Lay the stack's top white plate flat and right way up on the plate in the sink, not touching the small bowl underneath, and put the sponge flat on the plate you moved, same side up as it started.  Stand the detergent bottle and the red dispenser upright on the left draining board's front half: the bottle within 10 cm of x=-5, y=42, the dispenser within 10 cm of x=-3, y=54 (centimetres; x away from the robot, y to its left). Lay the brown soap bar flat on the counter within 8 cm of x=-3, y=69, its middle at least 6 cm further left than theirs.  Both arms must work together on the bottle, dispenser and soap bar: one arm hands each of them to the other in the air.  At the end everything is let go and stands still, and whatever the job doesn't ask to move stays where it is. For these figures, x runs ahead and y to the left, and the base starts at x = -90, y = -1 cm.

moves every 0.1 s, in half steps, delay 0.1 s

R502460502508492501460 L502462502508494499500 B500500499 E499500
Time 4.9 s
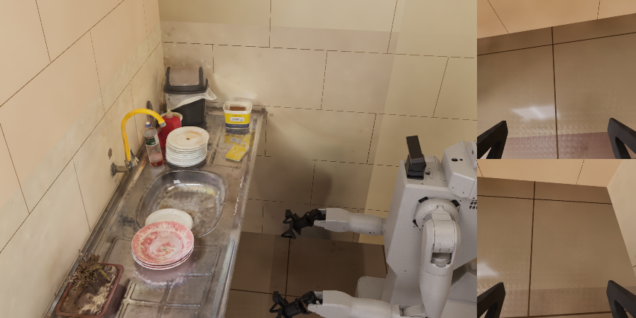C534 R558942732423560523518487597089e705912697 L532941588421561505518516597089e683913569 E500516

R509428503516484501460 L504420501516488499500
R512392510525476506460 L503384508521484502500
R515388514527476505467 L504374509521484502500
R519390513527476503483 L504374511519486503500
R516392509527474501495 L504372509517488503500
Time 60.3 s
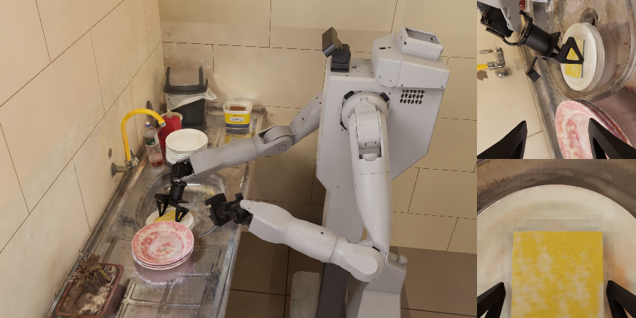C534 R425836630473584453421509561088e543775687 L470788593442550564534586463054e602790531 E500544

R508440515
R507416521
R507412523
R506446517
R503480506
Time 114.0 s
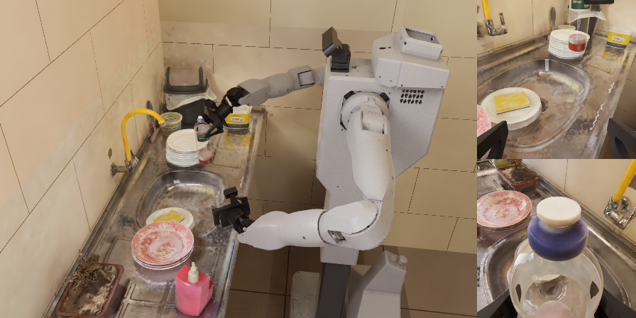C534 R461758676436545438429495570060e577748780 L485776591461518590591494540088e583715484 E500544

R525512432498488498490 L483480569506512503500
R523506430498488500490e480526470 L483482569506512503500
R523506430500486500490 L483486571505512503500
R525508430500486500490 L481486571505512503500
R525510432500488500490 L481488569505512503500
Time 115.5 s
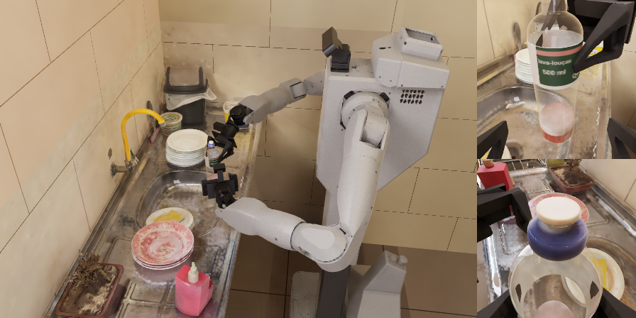C534 R473765642452546425415496552060e566758766 L478774626481511598598496519088e568750501 E500544

R506498483 L496502517e496522517
R504498483 L496500517502502500500
R504498487 L499502510
R501498494 L499500504
hold
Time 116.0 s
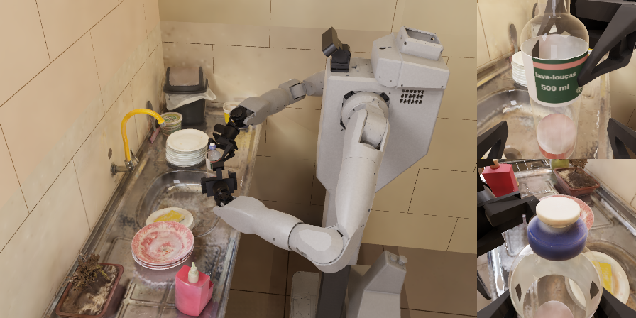C534 R474765639453545424414495550060e565759765 L478774629483510598598496517088e566754504 E500544

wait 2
L496500519
L491500538
L491498550
L489494552
L490496544
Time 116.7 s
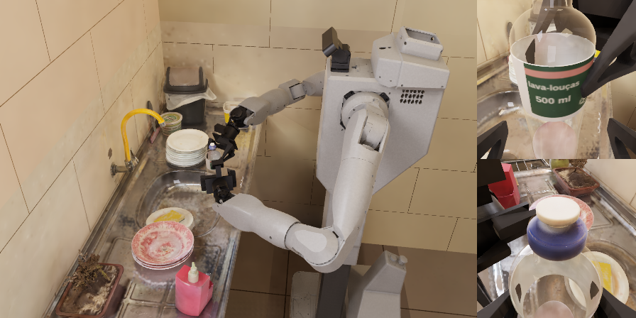C534 R474765639453545424414495550060e565759765 L477775636484511598598495517088e564758508 E500544

L490498542
L492496533
L494496529
Re495488505 L496496515500500502460
Re495488505 L497498505500500502460
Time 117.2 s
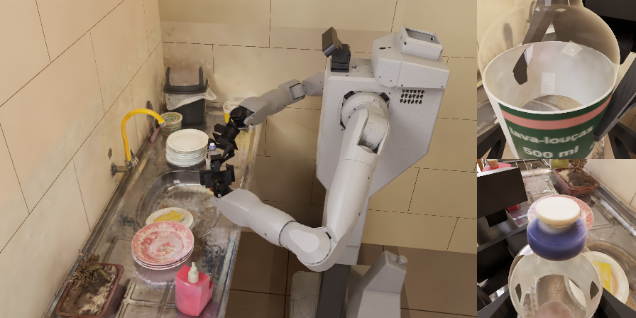C534 R474765639453545424414495551060e565759765 L475775644484510598598496517081e560763513 E500544

R498494500 L498496500500500502460
L502496502500502500460
L502496500500502500460
L504494501500502500460
L504496501
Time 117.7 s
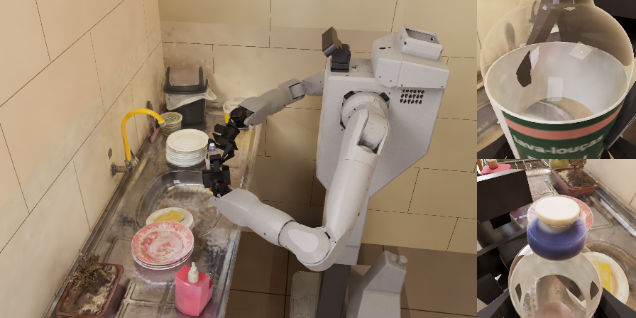C534 R474765638453545424414495551060e564758765 L474776644483510598598496518060e560763514 E500544

hold
R500498500500498498530
R500498500500498498530
R502498500500498500527
R500502502500500500507 L494494499
L494492499
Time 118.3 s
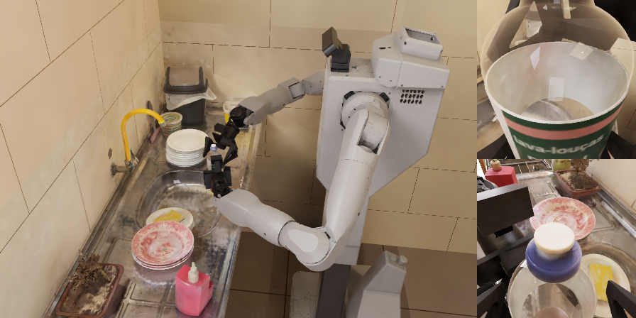C534 R474764638454544423413495550088e564758765 L475777645485512598599496516060e560763514 E500544

L496492499
L496494499
R510490515 L498494498
R518482530
R524476545 L501496478
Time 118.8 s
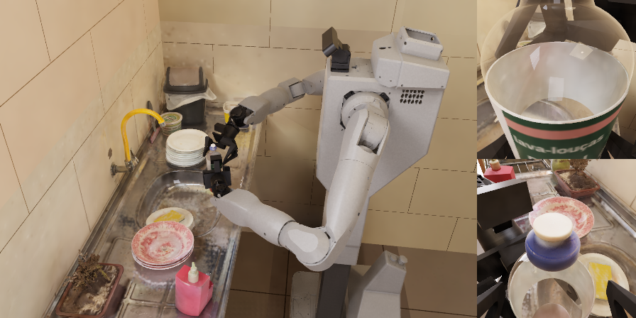C534 R475763640454544423413495550088e566756768 L475777644484511598599496517060e561762513 E500544

R527472549 L502498457
R531476548 L504500437500496500490e533476463
R531476546 L504506429498492500490e541472458
R531476546 L511512432498488498490
R531474548 L509512432498484498490
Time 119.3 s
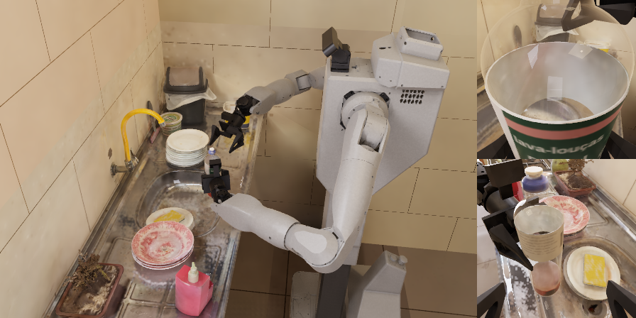C534 R481757652453544424413495550088e574750777 L474775631479510597598497522060e567757506 E500544

R531474548 L504508429500476498490
R531474548 L502508429498472498490
R526478543 L506508428498472498490
R523480537 L507510430498474498490
R515490520 L507510430498474498490
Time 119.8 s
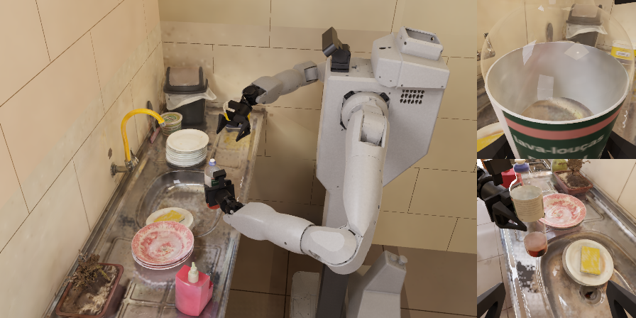C534 R487751662453545424414495550088e582744784 L473776616458509590590497543060e576747496 E500544

R509496505 L507510430498472498490
L507508432498472498490
R503498495 L505508433498474498490e529442474
R503498495 L505508433498474498490e525444476
R503498495 L505508431498472498490
